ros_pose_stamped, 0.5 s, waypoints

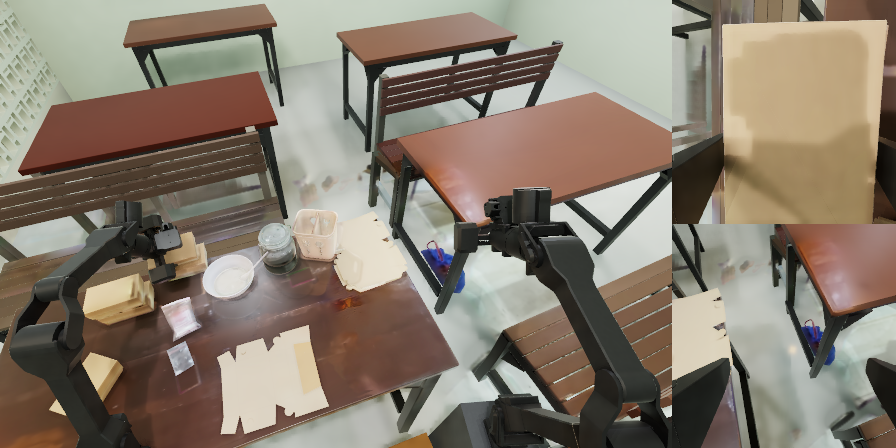R 354 -407 275, 76 -1 -65, -2 -100 -1, 86. L 501 414 101, 52 -9 -85, -83 -27 -48, 82. Camera -111 -55 854, 67 -2 -75, -6 -100 -3
right_pose: {position: {x: 0.3543, y: -0.4066, z: 0.2751}, orientation: {x: 0.907, y: -0.013, z: 0.420, w: 0.001}}
right_gripper: {position: 0.0860}
left_pose: {position: {x: 0.5012, y: 0.4143, z: 0.1012}, orientation: {x: -0.760, y: 0.588, z: -0.242, w: 0.131}}
left_gripper: {position: 0.0822}

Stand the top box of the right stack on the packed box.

right_pose: {position: {x: 0.3543, y: -0.4066, z: 0.2751}, orientation: {x: 0.907, y: -0.013, z: 0.421, w: 0.001}}
left_pose: {position: {x: 0.4913, y: 0.4114, z: 0.1210}, orientation: {x: -0.728, y: 0.578, z: -0.300, w: 0.214}}
left_gripper: {position: 0.0795}
